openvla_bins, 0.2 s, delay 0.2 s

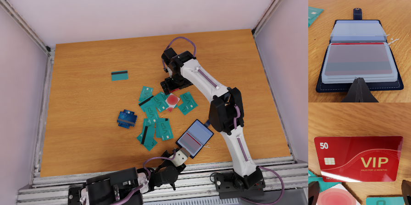R 106 -66 918, 1 35 94, 92 -37 13, 92. L 127 213 823, 66 -45 60, 70 66 -27, 0. Camera 864, -2 -34 -94

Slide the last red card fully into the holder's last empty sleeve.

129 130 131 128 128 128 255 128 128 128 128 128 128 0
